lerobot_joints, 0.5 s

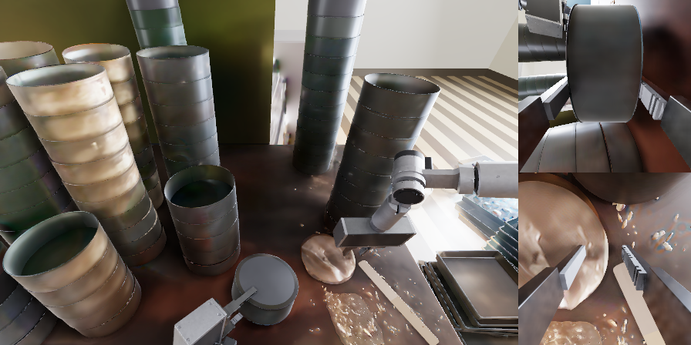R joints 1 63 -21 -89 78 63 67, 527 -287 26, 24 0 -97, 0 -100 0, 40. L joints -59 -83 155 -121 51 28 63, 383 7 65, 68 -69 -27, -19 19 -96, 56. Torso joints 532. Base. Head -4 39. Camera 135 -5 633, 78 -3 -63, -3 -100 1
{"right_j1.pos": 0.8, "right_j2.pos": 63.2, "right_j3.pos": -20.8, "right_j4.pos": -88.5, "right_j5.pos": 77.8, "right_j6.pos": 63.4, "right_j7.pos": 67.0, "right_grip.pos": 44, "left_j1.pos": -59.2, "left_j2.pos": -83.0, "left_j3.pos": 154.9, "left_j4.pos": -120.8, "left_j5.pos": 51.1, "left_j6.pos": 28.2, "left_j7.pos": 63.4, "left_grip.pos": 61, "t1.pos": 532.2, "forward.pos": 0.0, "left.pos": 0.0, "turn_left.pos": 0.0, "pan.pos": -4.0, "tilt.pos": 38.9}

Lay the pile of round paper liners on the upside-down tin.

{"right_j1.pos": -0.5, "right_j2.pos": 63.9, "right_j3.pos": -20.8, "right_j4.pos": -87.3, "right_j5.pos": 76.9, "right_j6.pos": 62.8, "right_j7.pos": 67.0, "right_grip.pos": 0, "left_j1.pos": -64.1, "left_j2.pos": -88.0, "left_j3.pos": 159.7, "left_j4.pos": -124.5, "left_j5.pos": 40.9, "left_j6.pos": 47.3, "left_j7.pos": 73.7, "left_grip.pos": 91, "t1.pos": 532.2, "forward.pos": -0.2, "left.pos": -0.3, "turn_left.pos": 0.0, "pan.pos": -3.9, "tilt.pos": 38.7}
